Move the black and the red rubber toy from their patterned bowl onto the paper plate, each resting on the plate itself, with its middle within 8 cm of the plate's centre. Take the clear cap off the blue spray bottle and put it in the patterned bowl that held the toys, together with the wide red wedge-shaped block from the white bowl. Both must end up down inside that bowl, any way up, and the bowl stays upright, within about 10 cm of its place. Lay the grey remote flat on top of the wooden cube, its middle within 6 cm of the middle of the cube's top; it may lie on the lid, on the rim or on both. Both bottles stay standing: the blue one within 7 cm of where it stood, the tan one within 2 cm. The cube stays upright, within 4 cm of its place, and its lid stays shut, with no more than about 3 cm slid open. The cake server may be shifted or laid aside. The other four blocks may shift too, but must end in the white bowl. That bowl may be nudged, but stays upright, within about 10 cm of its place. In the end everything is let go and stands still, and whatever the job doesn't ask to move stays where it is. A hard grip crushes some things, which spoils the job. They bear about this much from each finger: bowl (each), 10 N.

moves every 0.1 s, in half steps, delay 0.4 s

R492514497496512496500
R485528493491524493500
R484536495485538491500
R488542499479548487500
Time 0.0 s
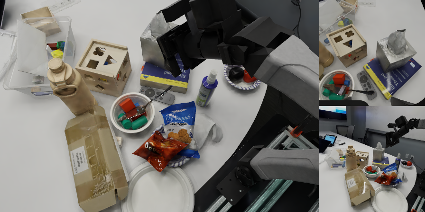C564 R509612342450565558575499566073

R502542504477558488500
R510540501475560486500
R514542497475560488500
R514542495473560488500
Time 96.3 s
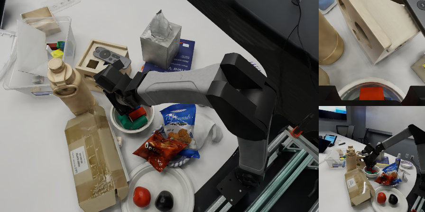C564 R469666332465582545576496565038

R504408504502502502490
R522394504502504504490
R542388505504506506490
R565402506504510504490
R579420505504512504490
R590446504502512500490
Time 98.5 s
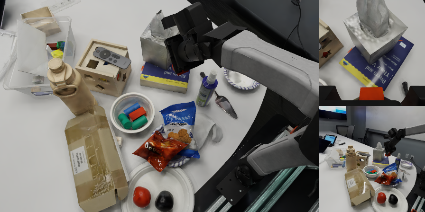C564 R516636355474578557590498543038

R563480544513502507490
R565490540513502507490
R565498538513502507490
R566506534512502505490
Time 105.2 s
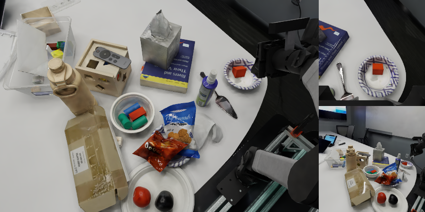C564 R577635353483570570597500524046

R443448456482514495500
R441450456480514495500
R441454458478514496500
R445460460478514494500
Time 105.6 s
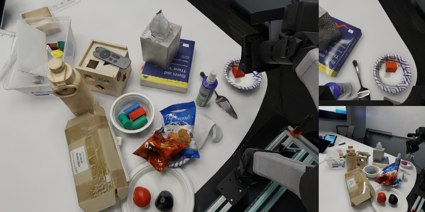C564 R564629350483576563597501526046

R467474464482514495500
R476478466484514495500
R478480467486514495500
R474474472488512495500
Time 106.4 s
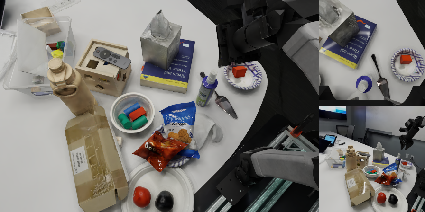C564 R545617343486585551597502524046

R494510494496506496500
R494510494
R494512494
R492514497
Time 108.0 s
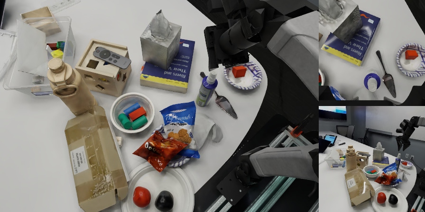C564 R540620341490588547598500521046

R503538510500502500500
R503536508
R503532514
R499524520
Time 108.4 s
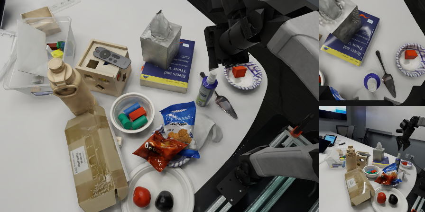C564 R540620341490588547598500520046

R499530520
R499522514
R499518514
R499514514
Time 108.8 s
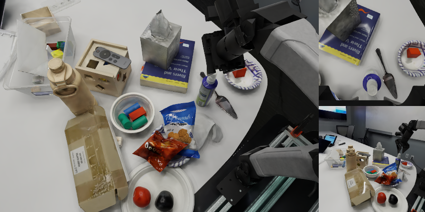C564 R540626341491589546598500520046

R501516512
R503518512
R503520512
R503520512
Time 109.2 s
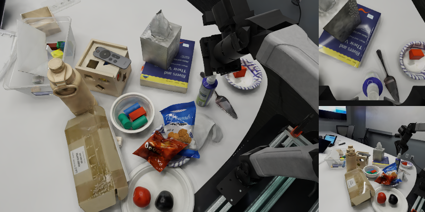C564 R539630342491588547598500520046

R505518510
R505512508
R504506506
R504504506
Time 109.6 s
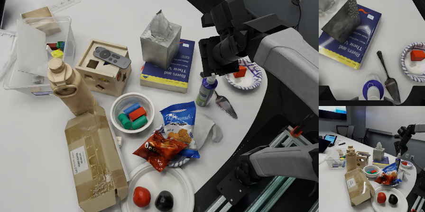C564 R539633343490587547598500520046

R506504504
R506504504
R504504502
R502504500
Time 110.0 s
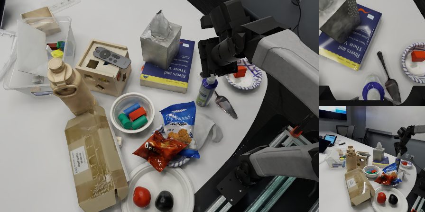C564 R538634344490587548598500520046

hold
hold
hold
R500500498498498500465
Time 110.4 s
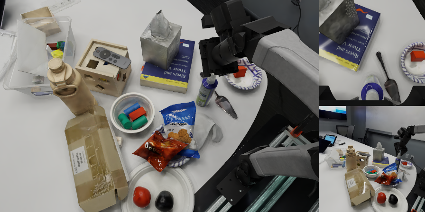C564 R539635345491587548598500519046

R500500500498498502465
R500500500500498500480
R500500498500500500491
R498500498500500500491
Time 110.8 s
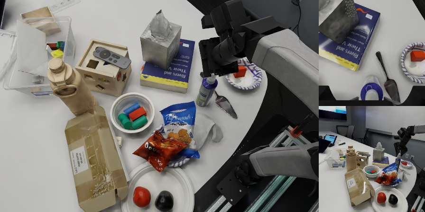C564 R539635345491588548598500519039

R498500498500500500491
R498486498
R498472500
R500456500
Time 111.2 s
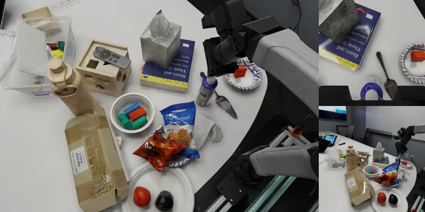C564 R539635345490588547598500520021

R500442502
R498432504
R498436502
R498460500
R502480494
R503494490
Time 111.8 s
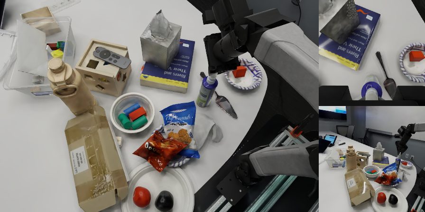C564 R539630345490588547598500520021

R501494492
R500492494
R500492496
R500490500
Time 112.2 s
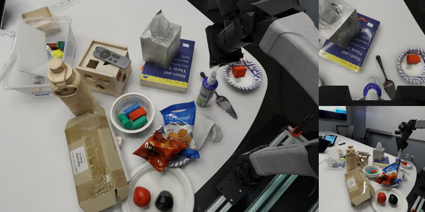C564 R539624346490587548598501520021

R500492500
R500494502
hold
hold
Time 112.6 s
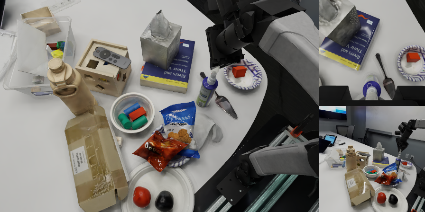C564 R539624345490588547598500520021

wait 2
R521496513
R544492523
R562504532
R570516533
R562536532498492500490
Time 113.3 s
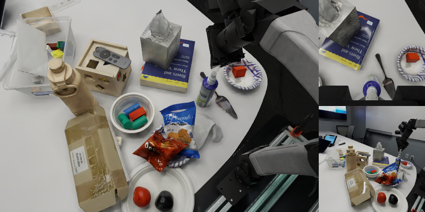C564 R539623345490588547598500520021

R554552532500490500490
R548566531500490500490
R546570531502490502490
R547566537504490502490
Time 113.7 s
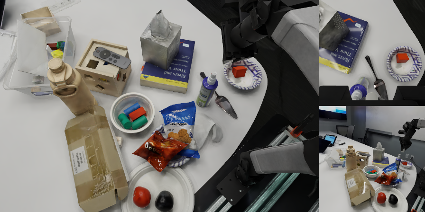C564 R550623350493588548599500515021

R547564541506490502490
R547564543506492502490
R547564541508492501490
R547566539508492501490
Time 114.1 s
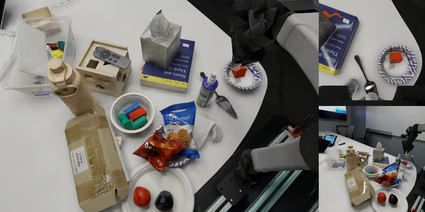C564 R560632353493589545599500515021

R547566539508492501490
R547566541508492499490
R549566543508492499490
R545568539508492499490
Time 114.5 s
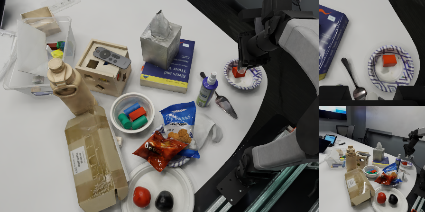C564 R568642357492589544599501515021

R543570537508494499490
R526552526506494500490
R515550521506494500490
R509548515508494501490
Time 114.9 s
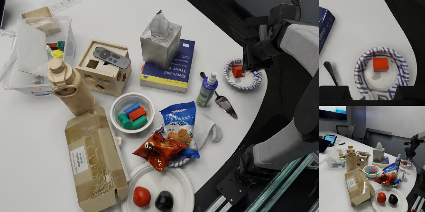C564 R576652362492589545599501516021

R509552511506496502490
R508546505
R504538506
R502530506506496500490
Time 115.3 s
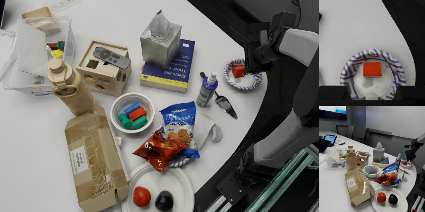C564 R581661366491589545599501517021

R500530504506496500490
R500532500
R500532498
R500530498
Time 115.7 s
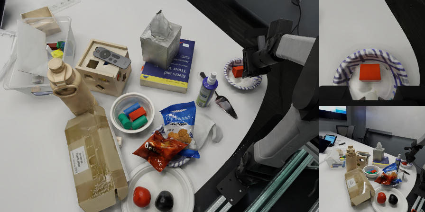C564 R582667367491588546599502517021

R500530498
R500526498
R500520498
R500514498
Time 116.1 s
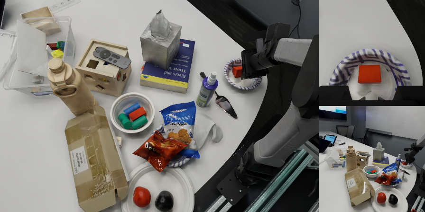C564 R582670367491588547598501517021

R500512496
R500512494
R500512494
R500510494
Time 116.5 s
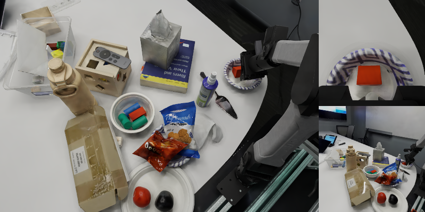C564 R582672368491588547598501518021

R500506498
hold
hold
hold
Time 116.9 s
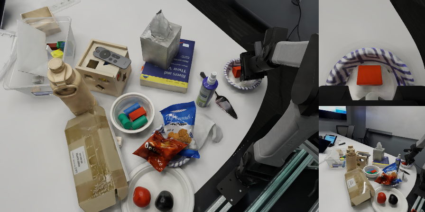C564 R582673367490588547598501518021

hold
hold
R500500498498500500520
R502500498498502500520
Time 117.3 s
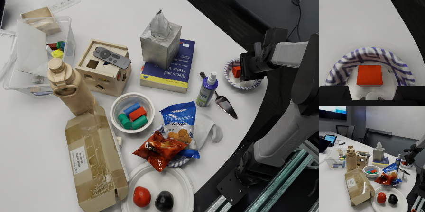C564 R582673367490587548598501519021

R500500498498500500515
hold
hold
hold
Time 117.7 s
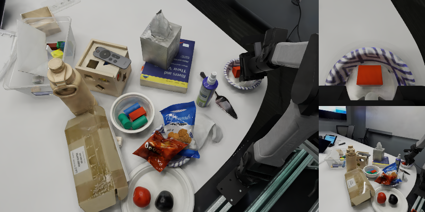C564 R582673367490587548598501519033

hold
hold
R502474496
R503450492
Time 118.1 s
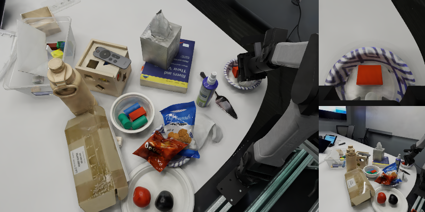C564 R582673367490587547598501519039

R505426492
R506404494506500500500
R506396496508500497500
R503400490506500500500
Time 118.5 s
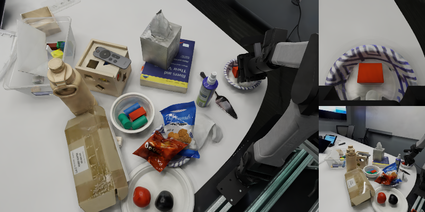C564 R582674366490589545598502519039

R501406482
R500410476
R499436480
R497458486
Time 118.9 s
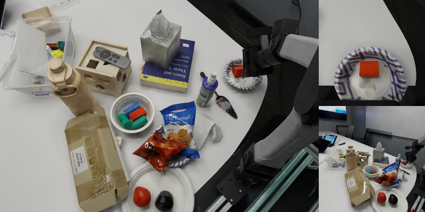C564 R583662365490588547598501518039

R495478488
R495484492
R498482498
R498482502506498500500
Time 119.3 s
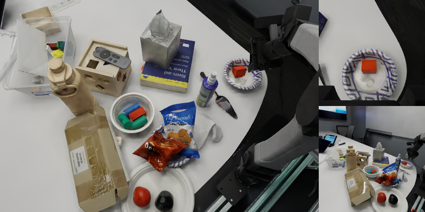C564 R583651364490588547598501518039

R500482504506498500500
R500484506
R500490504
R500496504
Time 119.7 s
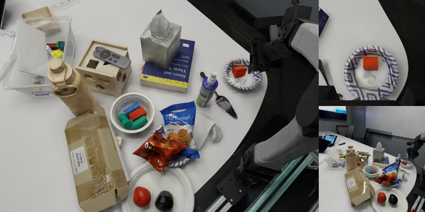C564 R583651362490589545598502518039

hold
hold
hold
hold
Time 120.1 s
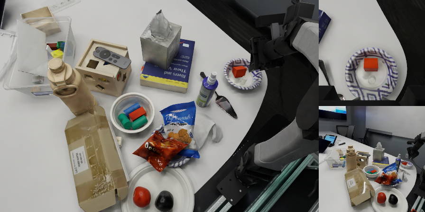C564 R583649362489588547598502519039

hold
hold
hold
hold
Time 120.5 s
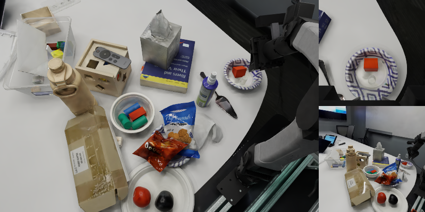C564 R583649362489588547598502519039

hold
hold
hold
hold
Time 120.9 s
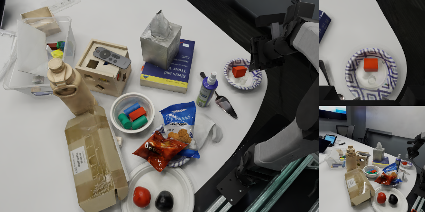C564 R583649362489588547598502519039

hold
hold
hold
hold
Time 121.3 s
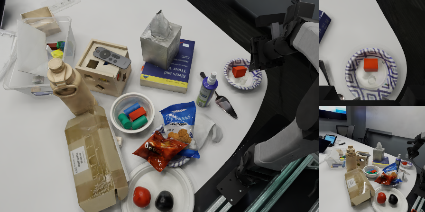C564 R583649362489588547598502519039

done
